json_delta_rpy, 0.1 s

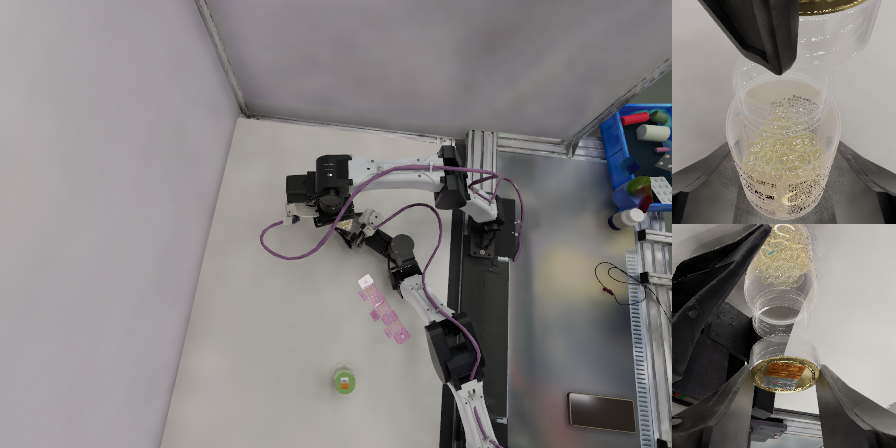R 397 -254 129, 0 -1 -100, 36 -93 0, 39. L 400 -250 36, 89 -46 -2, -46 -89 -1, 51. Camera 384 42 1044, 3 -27 -96, -99 -14 0

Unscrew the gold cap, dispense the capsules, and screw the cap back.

{"right": {"position": {"x": 0.3, "y": 0.1, "z": 0.4}, "rotation": {"roll": 0.0, "pitch": -0.2, "yaw": 0.0}, "grip": 0.00}, "left": {"grip": 0.12}}
